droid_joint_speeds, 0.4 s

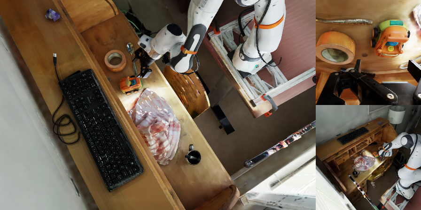R joints -46 24 27 -139 9 197 -23, 584 -202 119, 57 -11 -82, 19 98 0, 89. Camera 759 337 1335, -15 -25 -96, -88 47 1

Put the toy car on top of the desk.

[0.01, 0.00, 0.03, -0.05, -0.01, 0.05, 0.01, 0.00]
